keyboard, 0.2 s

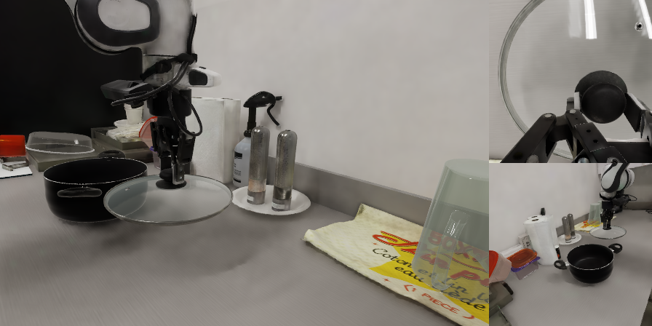R -129 176 562, -1 100 3, -63 -3 77, 44. Camera 329, 1 25 97, 100 -5 0

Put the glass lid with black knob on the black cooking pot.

> a31 r20 w28 x40
